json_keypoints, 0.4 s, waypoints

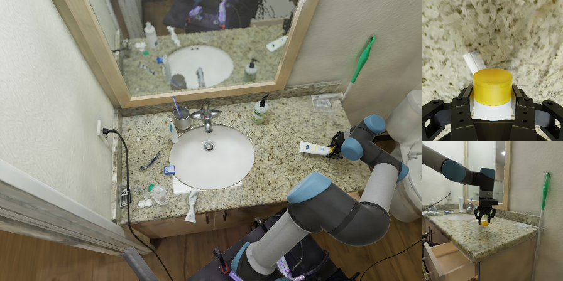R 615 255 57, -12 17 -98, -82 -57 0, 41. Camera -154 208 1213, 29 35 -89, 77 -64 0
{"arm": {"points": [629.0, 234.0, 174.7, 639.7, 272.1, 57.4, 590.1, 237.3, 57.3]}}

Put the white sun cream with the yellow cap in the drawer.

{"arm": {"points": [595.0, 109.4, 193.8, 597.0, 119.5, 73.8, 576.5, 115.8, 74.9]}}
